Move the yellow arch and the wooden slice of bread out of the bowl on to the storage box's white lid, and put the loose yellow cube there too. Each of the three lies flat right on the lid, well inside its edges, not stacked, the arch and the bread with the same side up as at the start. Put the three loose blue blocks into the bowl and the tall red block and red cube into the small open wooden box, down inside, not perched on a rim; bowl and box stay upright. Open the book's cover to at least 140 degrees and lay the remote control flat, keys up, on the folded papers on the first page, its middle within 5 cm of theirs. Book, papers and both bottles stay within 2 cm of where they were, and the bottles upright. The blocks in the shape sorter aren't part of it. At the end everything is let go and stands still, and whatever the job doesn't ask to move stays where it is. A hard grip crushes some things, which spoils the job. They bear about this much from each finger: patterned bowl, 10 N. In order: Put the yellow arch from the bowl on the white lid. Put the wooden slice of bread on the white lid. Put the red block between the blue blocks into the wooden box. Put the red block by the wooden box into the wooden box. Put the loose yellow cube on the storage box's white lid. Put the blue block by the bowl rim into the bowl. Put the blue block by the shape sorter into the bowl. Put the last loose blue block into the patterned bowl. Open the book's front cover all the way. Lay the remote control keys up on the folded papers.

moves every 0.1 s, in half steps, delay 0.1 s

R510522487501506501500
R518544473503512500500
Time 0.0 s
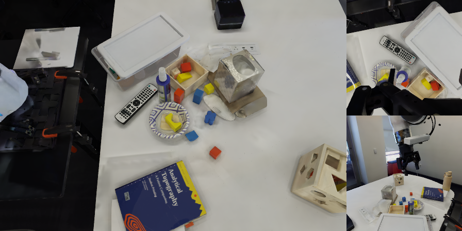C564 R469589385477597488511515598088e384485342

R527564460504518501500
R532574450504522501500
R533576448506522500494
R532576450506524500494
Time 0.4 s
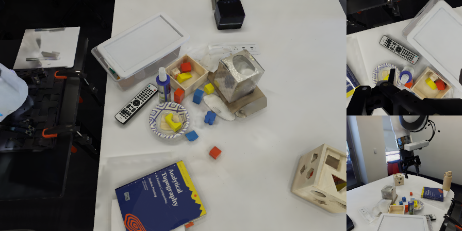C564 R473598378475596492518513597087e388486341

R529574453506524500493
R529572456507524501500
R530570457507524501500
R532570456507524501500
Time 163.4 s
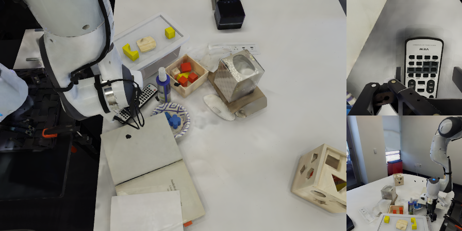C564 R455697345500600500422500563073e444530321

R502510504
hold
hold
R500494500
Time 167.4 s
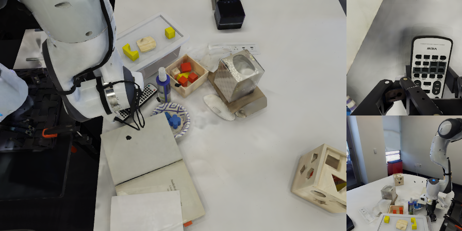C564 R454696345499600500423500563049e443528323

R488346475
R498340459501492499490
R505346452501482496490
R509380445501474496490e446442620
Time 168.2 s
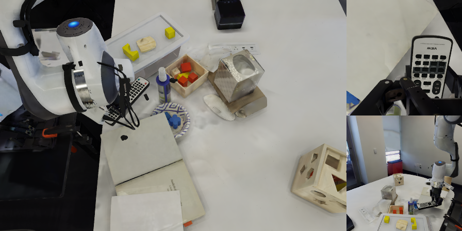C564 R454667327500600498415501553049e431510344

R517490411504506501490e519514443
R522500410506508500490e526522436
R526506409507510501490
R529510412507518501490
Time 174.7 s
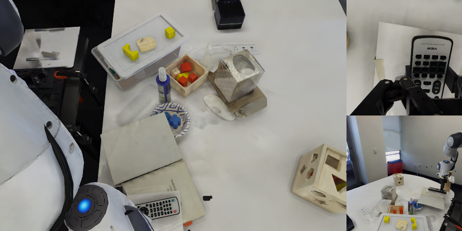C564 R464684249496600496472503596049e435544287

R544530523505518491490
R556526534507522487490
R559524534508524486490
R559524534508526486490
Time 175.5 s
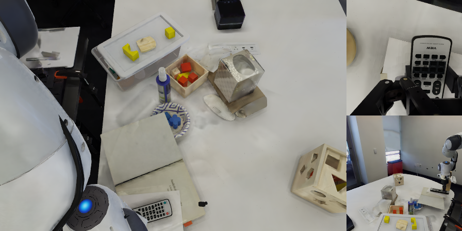C564 R462686248494600494469504595049e437546289

R557512530508524486490
R554514530508522486490
R552514530508522486490
R550514532508522486490
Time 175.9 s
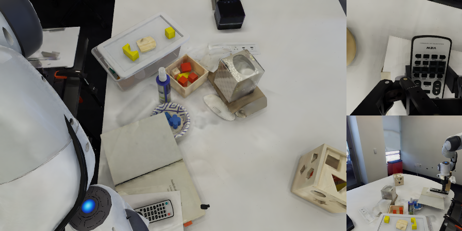C564 R463686248494600494470504595049e438547290

R550514532508522486490
R550512532508522486539
R550512532508522486539
R550512532508522486539
R549510530508522486531
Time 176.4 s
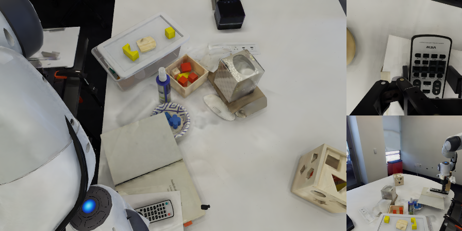C564 R464687249495600495472503596065e438548290

R543506525507520487523
R536500518505516489514
R527496512505512491506
R517494508503508494500
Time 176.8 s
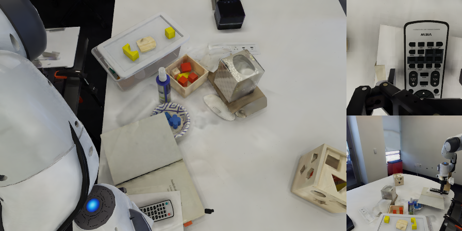C564 R468688251498600497478502597088e438549290

R509496505503506497500
R503496506
R500496503
R499496501
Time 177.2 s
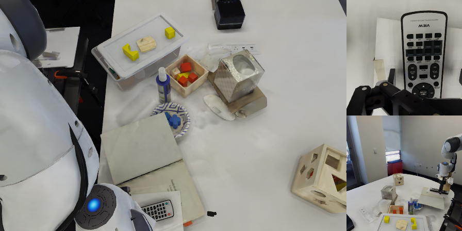C564 R470688251500600498479502598088e438549289

R499496501
R497496500
R499496501
R499496501
R493464510
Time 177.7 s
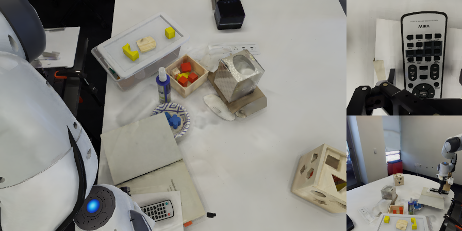C564 R469688251500600498480502598088e438548289

R486432517
R481406534497500494500
R474390550491500489500
R467386569486498486500e458330567
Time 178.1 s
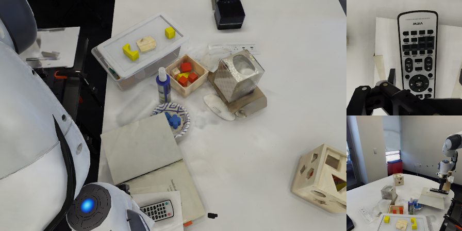C564 R470679254502600499482501598088e436540291

R462388580483494483500e446324579
R461392587481494485500
R456398586480496486500
R460426559484498490500
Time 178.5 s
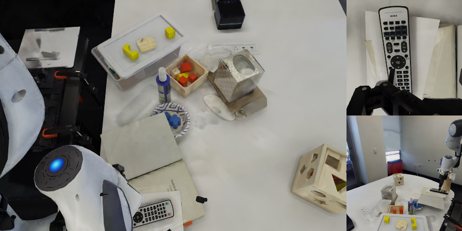C564 R468665265510599495481507598088e430521298

R468452536487498493500
R472476512490498496500
R476492499492498500500
R482500496493498502500
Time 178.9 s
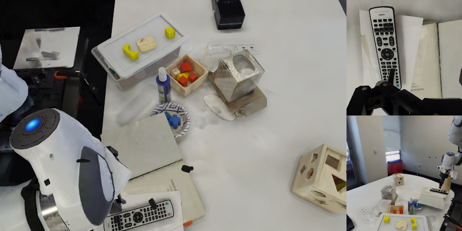C564 R466659270513599492481510598088e425512303

R486500495493498502500
R490498496494498500500
R497496500
R500494500
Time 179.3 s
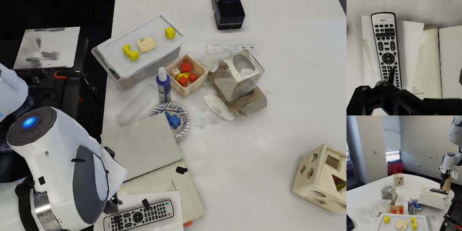C564 R464659269512599490481512597088e425511304

R501496499
hold
hold
hold
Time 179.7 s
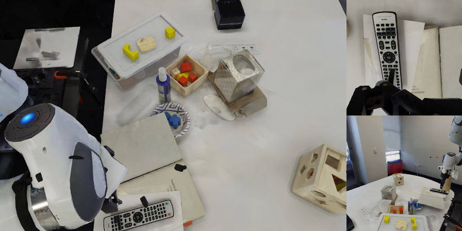C564 R464658269513599489480513597088e424510305

hold
hold
hold
hold
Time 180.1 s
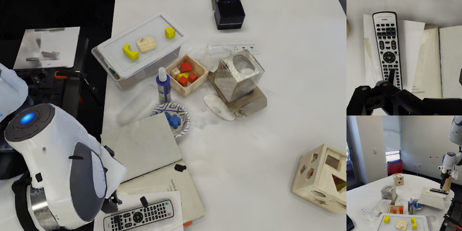C564 R464658269513599489480513597088e424510305

hold
hold
hold
hold
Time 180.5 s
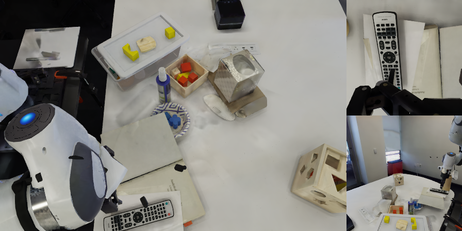C564 R464658269513599489480513597088e424510305

hold
hold
hold
hold
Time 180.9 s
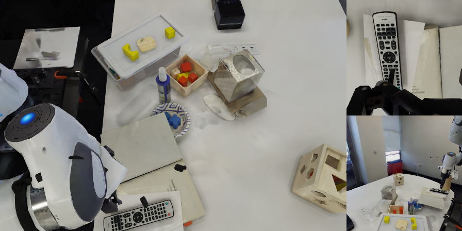C564 R464658269513599489480513597088e424510305

done
